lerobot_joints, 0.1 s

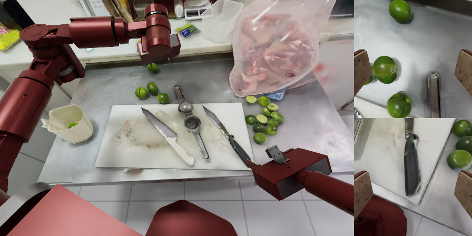R joints 140 -88 -113 -114 33 107 -4, 413 -79 107, 43 48 -77, 75 -67 1, 72. L joints -15 67 7 -82 -64 91 -102, 646 375 159, 37 33 -87, 66 -75 0, 71. Base. Head 25 58. Camera 173 34 611, 46 30 -84, 42 -90 -9
{"right_j1.pos": 140.1, "right_j2.pos": -88.3, "right_j3.pos": -112.7, "right_j4.pos": -113.6, "right_j5.pos": 32.7, "right_j6.pos": 106.6, "right_j7.pos": -4.3, "right_grip.pos": 97, "left_j1.pos": -14.5, "left_j2.pos": 67.1, "left_j3.pos": 7.0, "left_j4.pos": -82.1, "left_j5.pos": -64.2, "left_j6.pos": 90.5, "left_j7.pos": -101.7, "left_grip.pos": 96, "forward.pos": 0.0, "left.pos": 0.0, "turn_left.pos": 0.0, "pan.pos": 25.3, "tilt.pos": 58.0}

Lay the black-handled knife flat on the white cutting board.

{"right_j1.pos": 142.6, "right_j2.pos": -89.7, "right_j3.pos": -111.4, "right_j4.pos": -114.4, "right_j5.pos": 33.1, "right_j6.pos": 110.1, "right_j7.pos": -3.6, "right_grip.pos": 96, "left_j1.pos": -14.5, "left_j2.pos": 67.1, "left_j3.pos": 7.0, "left_j4.pos": -82.1, "left_j5.pos": -64.2, "left_j6.pos": 90.5, "left_j7.pos": -101.7, "left_grip.pos": 96, "forward.pos": 0.0, "left.pos": 0.0, "turn_left.pos": 0.0, "pan.pos": 25.2, "tilt.pos": 57.9}
